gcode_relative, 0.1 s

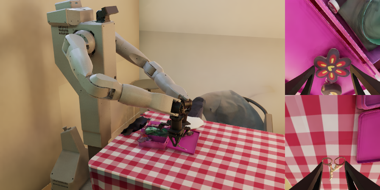R 665 -304 104, 3 -4 -100, 16 99 -3, 42. L 635 -61 41, -13 0 -99, -75 65 10, 68. Camera 937 -1669 893, -31 89 -34, 95 33 0

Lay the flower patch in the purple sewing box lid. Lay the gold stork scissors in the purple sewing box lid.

T1 G91 G1 X-3.2 Y-0.3 Z-8.6 A-0.3 B0.3 C-0.3 S31.1
T2 G91 G1 X1.1 Y-1.8 Z0.3 A-0.4 B-0.3 C-0.1 S58.9
